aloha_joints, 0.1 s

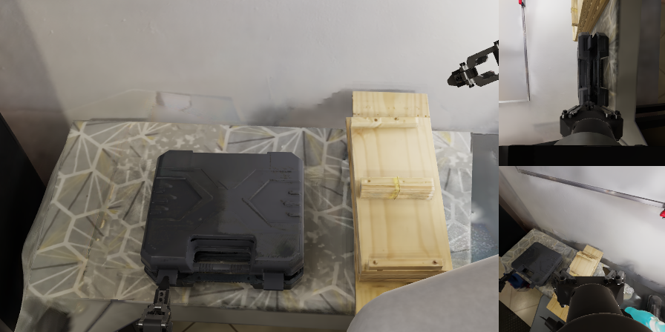R joints 17 14 -36 138 155 -34 79, 412 -206 359, 53 10 -84, 15 -99 -2, 89. L joints 5 -30 107 -98 -2 30 -67, 400 249 75, 91 -34 -23, -21 9 -97, 2. Camera -49 230 994, 54 -15 -83, -31 -95 -4
[0.095, -0.529, 1.873, -1.712, -0.034, 0.517, -1.176, 0.02, 0.294, 0.249, -0.628, 2.400, 2.701, -0.594, 1.380, 1.00]

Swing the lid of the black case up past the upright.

[-0.120, -0.356, 1.892, -1.956, 0.100, 0.566, -0.826, 0.00, 0.294, 0.249, -0.628, 2.400, 2.701, -0.594, 1.380, 1.00]
